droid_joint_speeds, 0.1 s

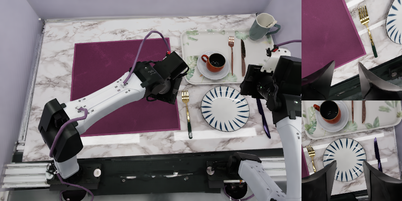R joints -11 57 53 -38 -1 -1, 272 -348 206, 72 -11 -69, -15 -99 0, 58. L joints -54 111 97 -51 -6 -31, 263 -50 146, 33 -28 -90, -38 -91 14, 52. Camera -22 3 839, 36 0 -93, -2 -100 -1

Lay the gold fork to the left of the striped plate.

[0.00, 0.00, 0.00, 0.00, 0.00, 0.00, 0.32, 0.13, -0.44, -0.33, 0.06, -0.01, 0.45, 0.33]
